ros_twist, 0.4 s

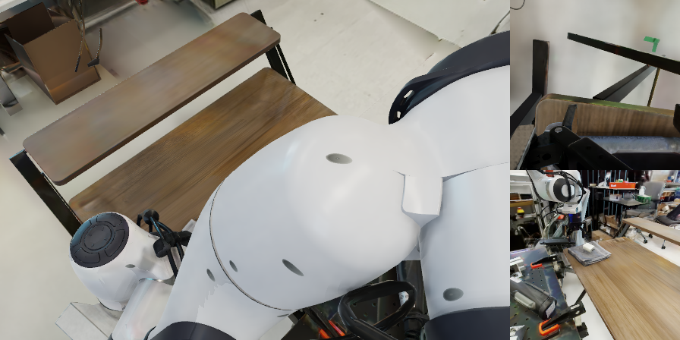R 499 355 33, 0 0 -100, 98 19 0, 89. Camera 228 366 810, 42 -38 -82, -67 -74 0

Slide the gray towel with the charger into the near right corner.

twist: {linear: {x: 0.000, y: -0.001, z: -0.038}, angular: {x: 0.00, y: 0.00, z: 0.00}}
gripper: {position: 0.089}
